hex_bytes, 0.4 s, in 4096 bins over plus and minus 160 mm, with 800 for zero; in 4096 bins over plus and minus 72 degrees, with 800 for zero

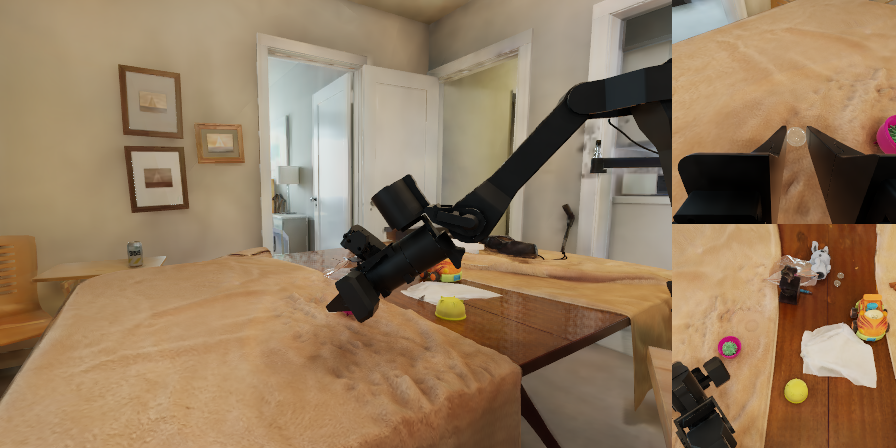R -3 183 527, -77 58 28, 34 0 94, 15. Camera 257, 0 10 99, 100 1 0

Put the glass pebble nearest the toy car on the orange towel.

68656199C8818017ABE6B
